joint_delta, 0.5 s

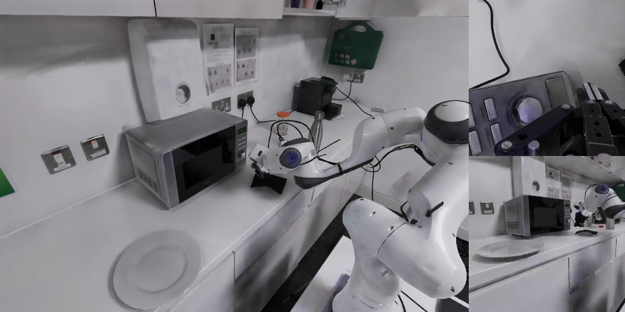R joints 71 -56 -87 -145 -132 131 6, 568 -169 58, 74 -37 -57, -51 26 -82, 0. Camera 17 523 626, 60 -62 -51, -72 -70 0

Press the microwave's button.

R582479435575451530485501
